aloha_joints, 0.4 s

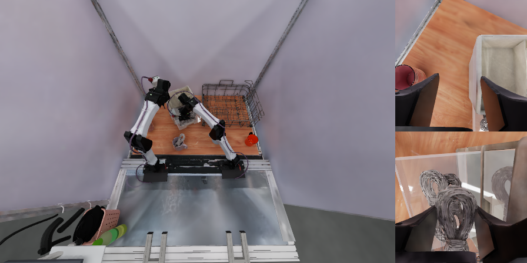R joints 43 140 149 -72 -20 -69, 390 87 159, 8 53 -84, 88 35 31, 49. L joints -21 101 115 -53 -39 -28, 445 234 327, 78 37 -51, 43 -90 0, 60. Camera -164 3 936, 47 -4 -88, -4 -100 2
[-0.364, 1.767, 1.999, -0.928, -0.678, -0.481, 0.69, 0.744, 2.445, 2.596, -1.255, -0.345, -1.210, 0.57]

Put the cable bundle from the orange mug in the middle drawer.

[-0.364, 1.767, 1.999, -0.928, -0.677, -0.480, 0.69, 0.748, 2.384, 2.372, -1.088, -0.349, -1.234, 0.07]
